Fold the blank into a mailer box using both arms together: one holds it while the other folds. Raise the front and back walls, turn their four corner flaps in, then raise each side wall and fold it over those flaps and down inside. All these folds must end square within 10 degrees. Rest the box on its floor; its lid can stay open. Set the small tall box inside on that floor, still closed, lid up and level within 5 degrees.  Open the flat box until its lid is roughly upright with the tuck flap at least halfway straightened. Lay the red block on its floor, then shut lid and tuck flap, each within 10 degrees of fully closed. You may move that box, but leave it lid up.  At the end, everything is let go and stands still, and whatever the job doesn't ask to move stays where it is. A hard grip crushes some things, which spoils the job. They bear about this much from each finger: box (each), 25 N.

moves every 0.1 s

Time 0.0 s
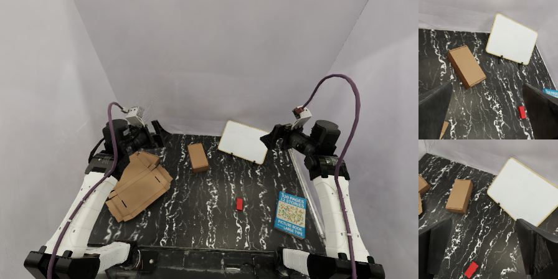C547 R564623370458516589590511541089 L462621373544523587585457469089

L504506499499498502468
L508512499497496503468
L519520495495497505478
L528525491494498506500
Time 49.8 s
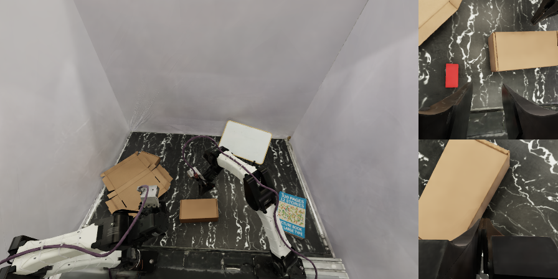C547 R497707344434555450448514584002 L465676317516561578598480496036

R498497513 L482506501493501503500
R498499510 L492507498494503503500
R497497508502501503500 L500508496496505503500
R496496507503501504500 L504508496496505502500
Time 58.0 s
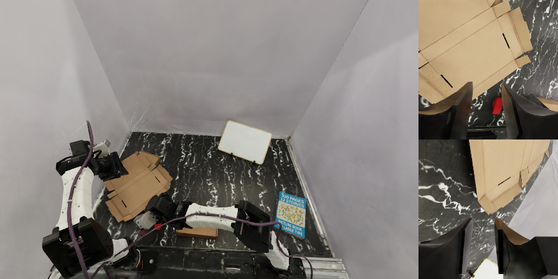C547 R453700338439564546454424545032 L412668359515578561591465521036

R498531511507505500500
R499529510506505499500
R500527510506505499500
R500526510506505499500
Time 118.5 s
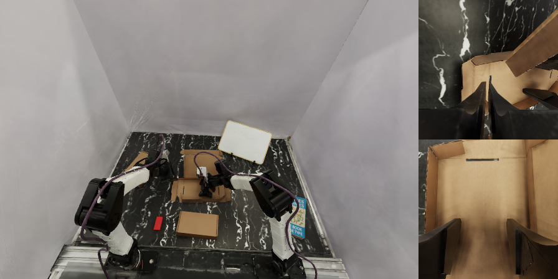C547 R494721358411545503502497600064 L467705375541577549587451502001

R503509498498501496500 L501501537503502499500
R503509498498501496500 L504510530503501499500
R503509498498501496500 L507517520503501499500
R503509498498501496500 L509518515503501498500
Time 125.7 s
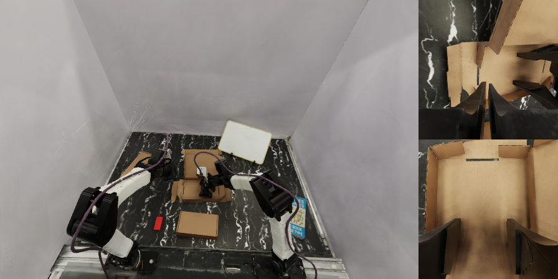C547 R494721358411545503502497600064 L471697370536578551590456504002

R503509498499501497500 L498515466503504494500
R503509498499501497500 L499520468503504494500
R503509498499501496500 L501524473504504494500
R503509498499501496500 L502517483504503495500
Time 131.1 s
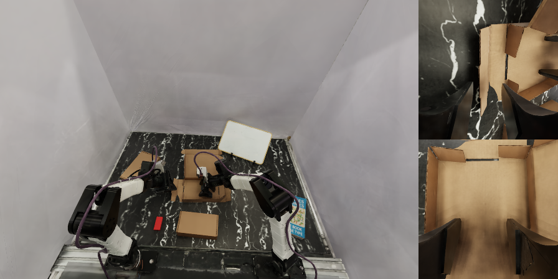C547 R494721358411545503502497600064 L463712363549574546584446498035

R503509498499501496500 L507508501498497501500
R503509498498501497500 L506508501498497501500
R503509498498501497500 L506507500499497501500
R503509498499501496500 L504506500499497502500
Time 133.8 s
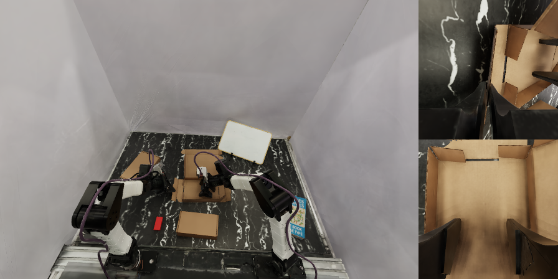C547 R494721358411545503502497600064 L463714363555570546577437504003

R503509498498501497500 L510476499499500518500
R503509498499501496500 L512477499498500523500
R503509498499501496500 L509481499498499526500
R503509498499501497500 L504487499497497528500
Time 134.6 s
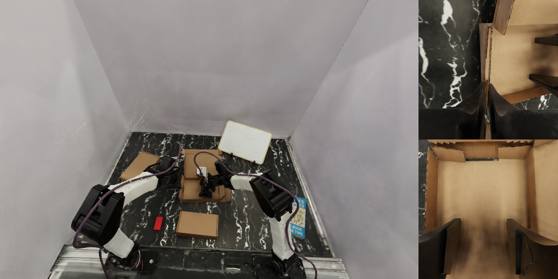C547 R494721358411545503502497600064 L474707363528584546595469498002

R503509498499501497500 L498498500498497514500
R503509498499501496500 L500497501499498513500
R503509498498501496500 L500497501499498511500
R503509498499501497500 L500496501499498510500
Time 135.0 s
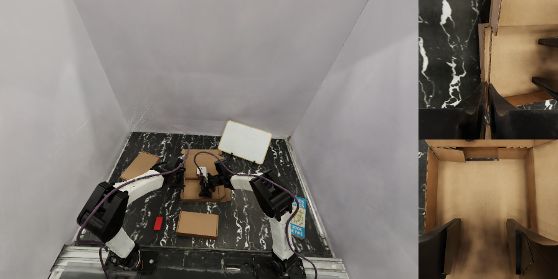C547 R494721358411545503502497600064 L477708363518587546598481498002

R503509498498501496500 L498496501499498508500
R503509498499501496500 L496496501499498506500
R503509498499501497500 L495496501500498504500
R503509498499501497500 L495496501500498503500
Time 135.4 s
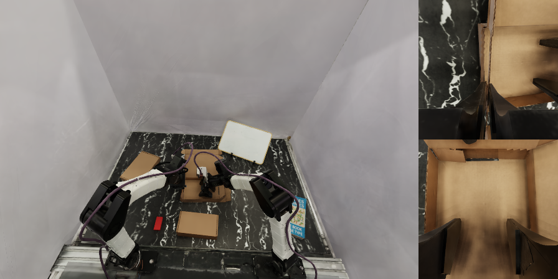C547 R494721358411545503502497600064 L477708363514588546599485498002

R503509498499501496500 L495495501500498502500
R503509498499501497500 L496495501
R504509498499501496500 L498496501
R503509498499501496500 L499497501
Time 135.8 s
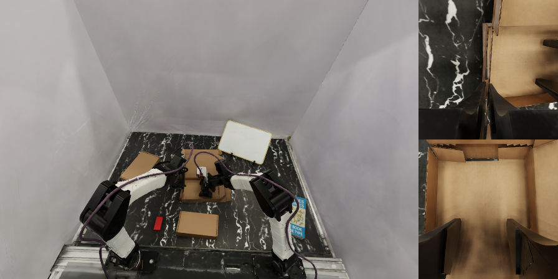C547 R494721358411545503502497600064 L476708363512588545599487499002

R503509498498501496500 L500498501
R503509498498501497500 L500498501
R503509498498501497500 L500498501
R503509498499501497500 L500498501
R503509498499501496500 L500498501
R503509498499501496500 L500498501
R503509498499501497500
R503509498498501497500 L500498501
R503509498498501497500 L501498501
R503509498499501496500 L501498501
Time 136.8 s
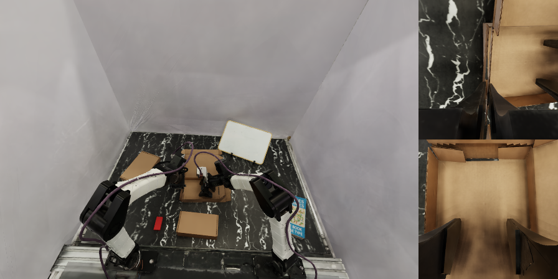C547 R494721358411545503502497600064 L476708363512588545599487499002

R503509498499501496500 L500499499500500500510
R503509498499501497500 L499500498499500501510
R503509498498501497500 L498495496497501502540
R503509498498501496500 L496490495496501503535
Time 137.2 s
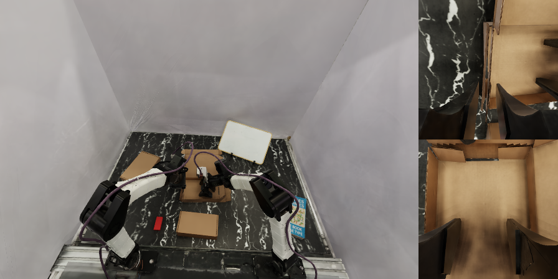C547 R494721358411545503502497600064 L476707363511589545599488500031

R503509498499501497500 L496478497496501505525
R503509498499501497500 L497470498495502506500
R503509498499501496500 L489470499496502506500
R503509498499501496500 L480477498497502506500
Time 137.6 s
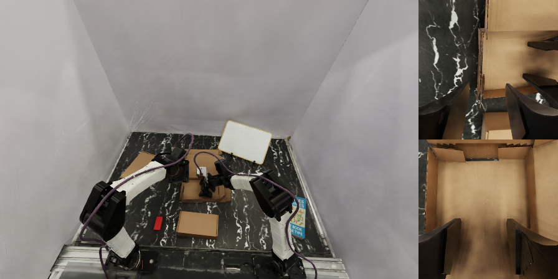C547 R494721358411545503502497600064 L477696365511589545599488500045

R503509498499501497500 L469498494496502506500
R503509498498501497500 L463509493497501505500
R503509498498501496500 L471523494497502504500
R503509498499501496500 L480537491497503503500
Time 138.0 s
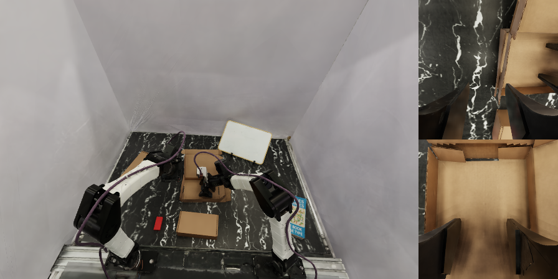C547 R494721358411545503502497600064 L467697365506590544600492503045

R503509498499501497500 L495541492497504502500
R503509498499501497500 L504539495497504502500
R503509498499501497500 L514529499499504501500
R503509498499501496500 L521525500499503501500
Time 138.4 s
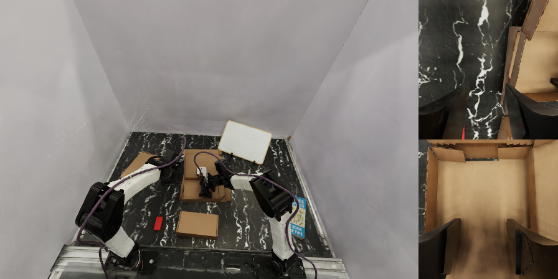C547 R494721358411545503502497600064 L467704364506590543600492503045

R503509498499501496500 L525522498498503501500
R503509498499501497500 L526520498498502501500
R503509498499501497500 L520521500
R503509498498501496500 L517520503
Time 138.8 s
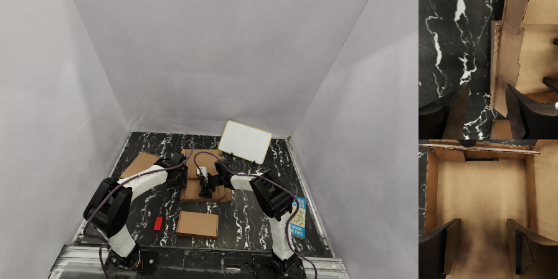C547 R494721358411545503502497600064 L474709363507591540600492499045

R503509498499501497500 L512516505
R503509498499501496500 L508517504
R503509498499501497500 L505517503
R503509498499501497500 L504519501
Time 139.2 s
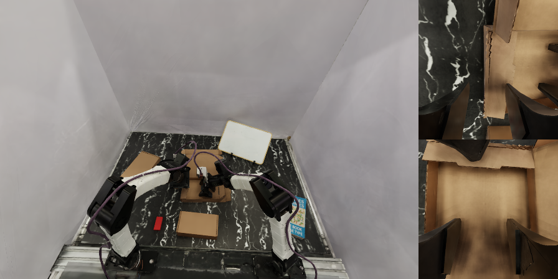C547 R494721358411545503502497600064 L477710364508590542600491500045

R503509498499501496500 L502521499
R503509498499501496500 L501522496499501503500
R503509498499501497500 L499524493498501503500
R503509498498501497500 L499525492497501504500
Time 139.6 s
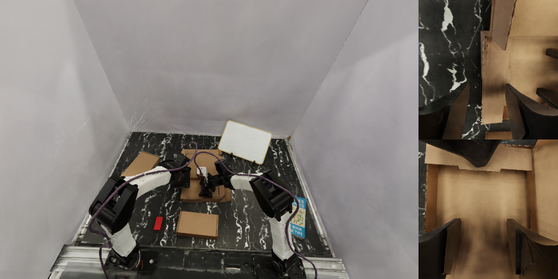C547 R494721358411545503502497600064 L477712365509590543600490500045

R503509498498501496500 L498525492497501504500
R503509498499501496500 L498522492497501504500
R503509498499501497500 L498520492497501503500
R503509498499501497500 L498517492497501503500
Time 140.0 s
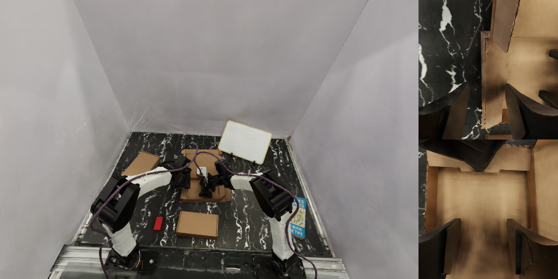C547 R494721358411545503502497600064 L478714365508590543600491500045

R503509498499501496500 L498517492497501503500
R503509498499501496500 L498517491497501503494
R503509498499501497500 L498517491497501503494
R503509498498501497500 L498515492497501503488
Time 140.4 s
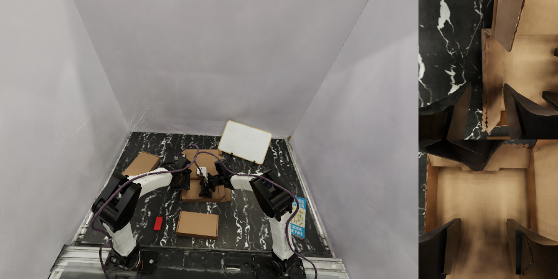C547 R494721358411545503502497600064 L477716364507591542600492500039

R503509498498501497500 L498510495498501502488
R503509498499501496500 L499503499500501501488
R503509498499501496500 L500499501501500501488
R503509498499501497500 L500499501501500501488
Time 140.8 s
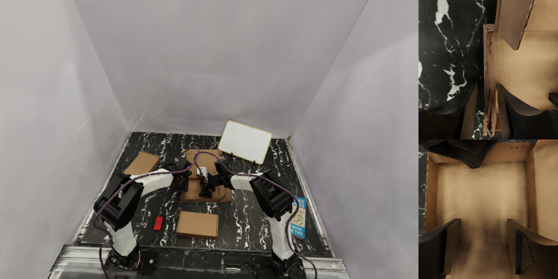C547 R494721358411545503502497600064 L477718363506591541600494500022

R503509498499501497500 L500499501501500500488
R503509498499501497500 L500499501500500500489
R503509498499501496500 L499499500500500500491
R503509498499501496500 L498499500500500500494
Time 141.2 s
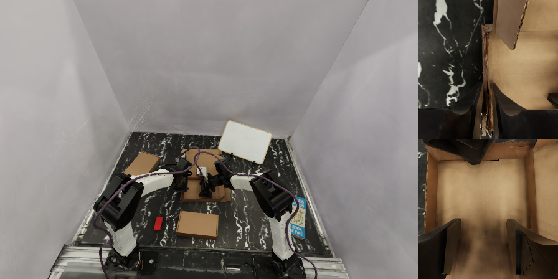C547 R494721358411545503502497600064 L477718363506591541600494499010

R503509498499501496500
R503509498499501497500
R503509498498501497500
R503509498499501497500
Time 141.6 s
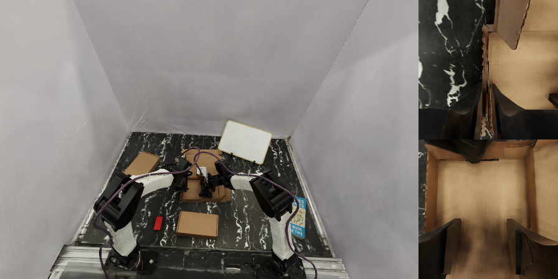C547 R494721358411545503502497600064 L477718363505591541600494499008

R503509498499501496500
R503509498499501496500
R503509498499501497500
R503509498499501497500
R503509498498501496500
R503509498499501496500
R503509498499501497500
R503509498499501497500
R503509498499501497500
R503509498499501496500
R503509498498501496500
R503509498499501497500
R503509498499501497500
R505504496497501496500
R506499494496501495500
R507483495496501495500
R508467495496501495500
R509452497496504496500
R507437500497506499500
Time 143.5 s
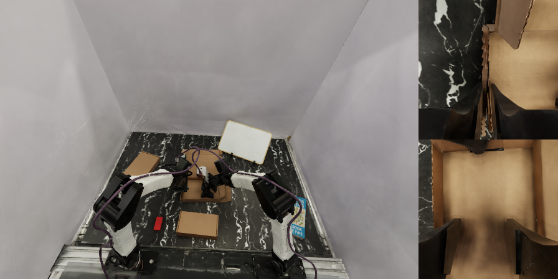C547 R498720355416554502505505600064 L477718363506591541600494499008

R504429506498511502500
R496430512503508506500
R493423519506511509500
R489430521509507511500
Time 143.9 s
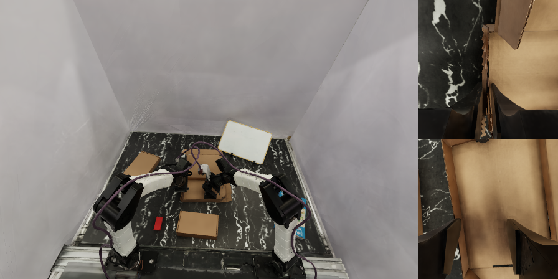C547 R502715351421561504516515598064 L478718363507591541600493499008

R492428522508512511500
R490433523510509512500
R493428525508514512500
R491432524510510513500
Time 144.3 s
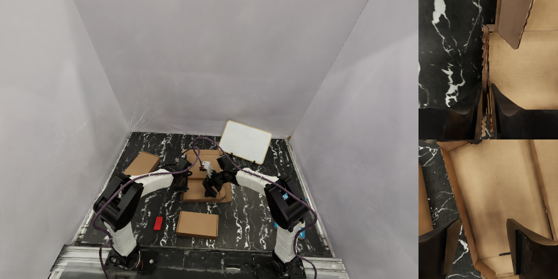C547 R504710352423563511528518594064 L478718363507591541600493499008

R498433525508514512500
R503433525508517511500
R511437526506521510500
R516442525505523510500
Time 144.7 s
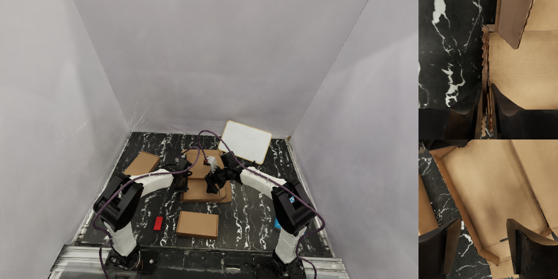C547 R508704354427565522545521587064 L478718363507591541600493499008

R521451522503524509500
R523458521502525508500
R523460521502525507500
R523459522503525507500
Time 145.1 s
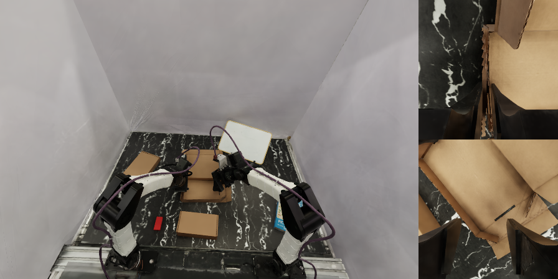C547 R517704355436570532564526573064 L478718363507591541600493499008

R523458523503525507500
R524458523503525507500
R524459523504525507460
R524461522504525507460
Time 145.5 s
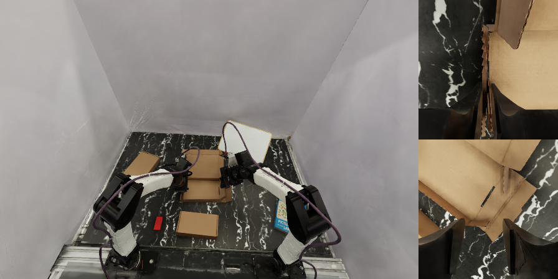C547 R527703357450577541583528548040 L478718363506591541600493499008

R523462523504525507460
R522463525505526507480
R516469525505526506485
R509473524506524506495
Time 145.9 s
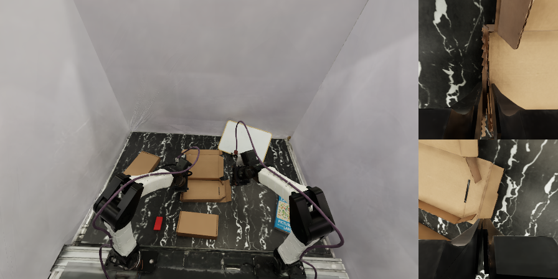C547 R536705359465582545593528522003 L477718363506591541600494499008

R501472522508518507500
R496475521509514507500
R493477521510511507500
R491479521510509507500
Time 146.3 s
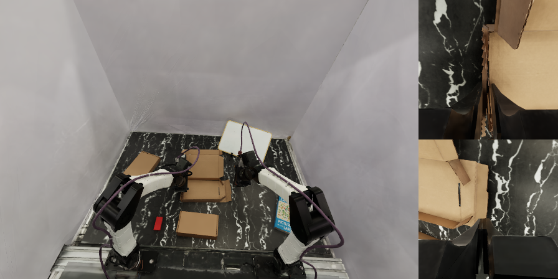C547 R538706359473585546596527507002 L477718363506591541600494499008

R489480521510507507500
R488480522510506507500
R487478522511504507500
R487479522511504507500
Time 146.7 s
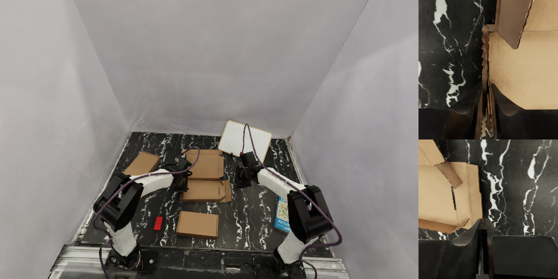C547 R539709359478586546597525499002 L477718363506591541600494499008

R485479521511503507500
R485479521512502507500
R484477521512501508500
R484474522513500508500
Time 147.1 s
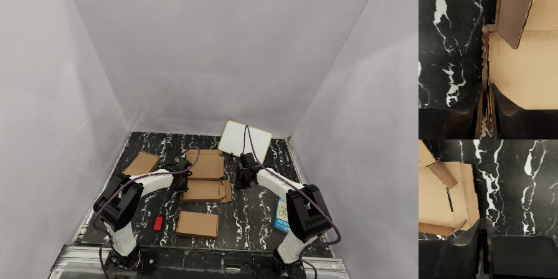C547 R539710358481587544597524495002 L477718363506591541600494499008

R483472524514499508500
R483471524514498508500
R483471524514498508500
R483472523514498508500
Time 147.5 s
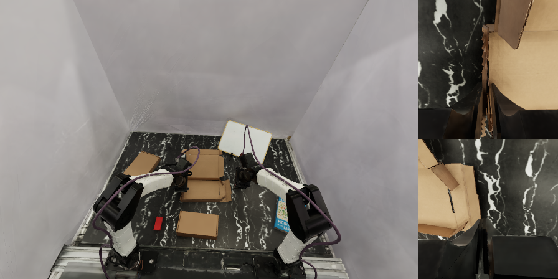C547 R539710359480587546597525495002 L477718363506591541600494499008

R485473522513498508500
R488475519512499507500
R491478515509499505500
R494484511506499504500
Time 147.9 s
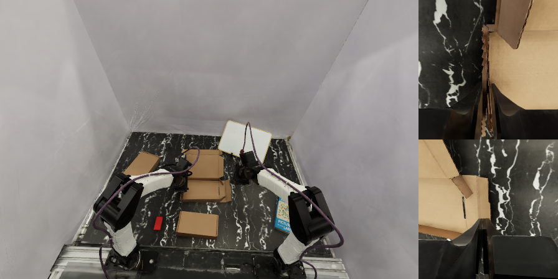C547 R536705364476581554596530498002 L477718363506591541600494499008

R496492506503499502500
R499500501
R501503498
R502504498
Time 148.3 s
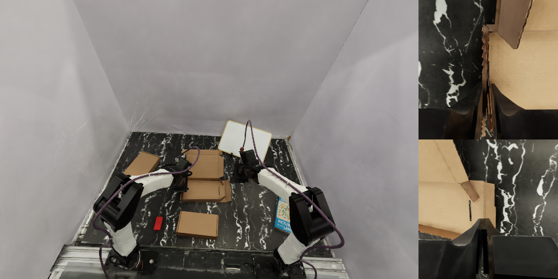C547 R535703365474579556595531499002 L477718363506591541600494499008

R502504498
R502503498
R502503498
R502503498
R502503498
R502503498
R502503498
R496506505
R491509512500501500500
R483517521
R475524528
R478519524
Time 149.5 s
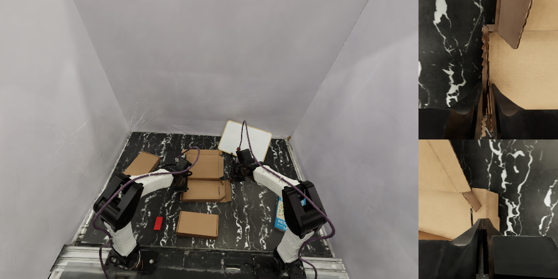C547 R531708369474580554595531500002 L477718363506591541600494499008

R483522518
R488524513503502500500
R491525512503502500500
R492529506
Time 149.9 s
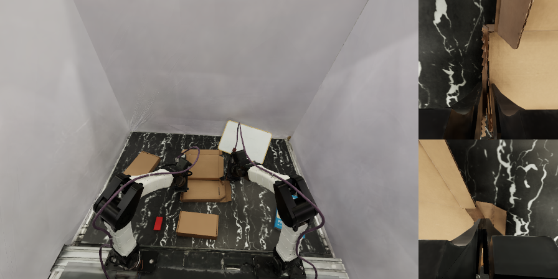C547 R528714372472579555595532501002 L477718363506591541600494499008

R493524500500502498500
R494518496499503498500
R490513492500503498500
R488512489499503498500
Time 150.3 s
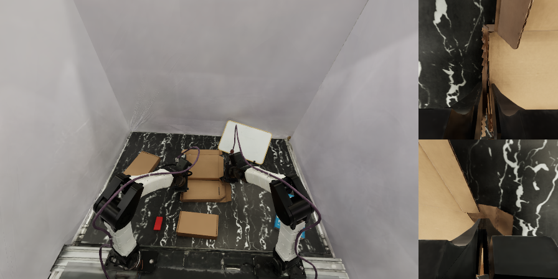C547 R525716372473579555595532501002 L477718363506591541600494499008

R488512486
R489510486499502498500
R494509488499502498500
R499508490499502498500
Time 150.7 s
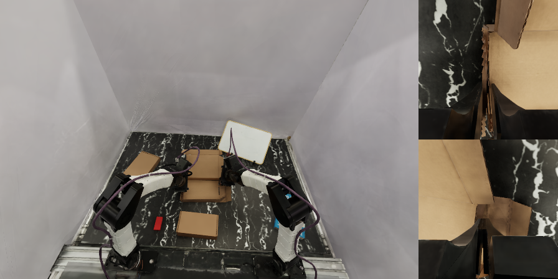C547 R520718367473580553595532501002 L477718363506591541600494499008

R507494492499503498500
R512482493500503498500
R517466486501503499500
R521454480502504499500
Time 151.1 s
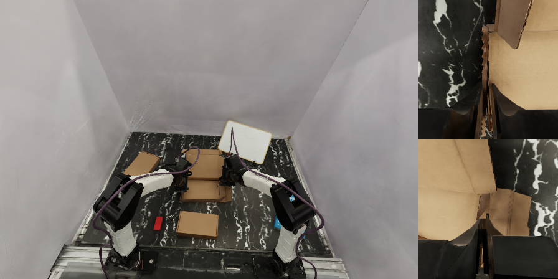C547 R521712365472580554595532501002 L477718363506591541600494499008

R518464467501504499500
R516481457499504498500
R514500452497504496500
R509511449496503496500
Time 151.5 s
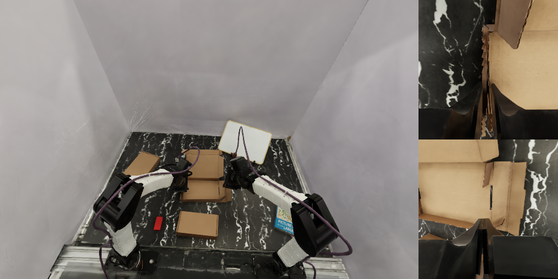C547 R524703354472577557594534501002 L477718363506591541600494499008

R504512450497502497500
R504509458499502498500
R504514468501503499500
R504522477501503499500
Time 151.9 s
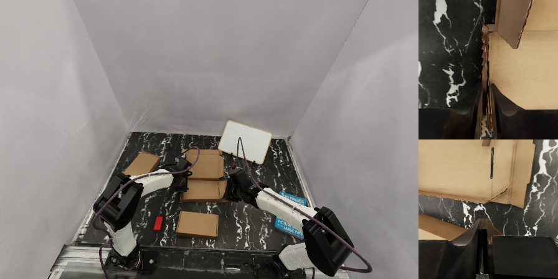C547 R524705340471579555594533502002 L477718363506591541600494499008

R504534487501503498500
R503539496501503498500
R502533504501503498500
R502530506501503498500
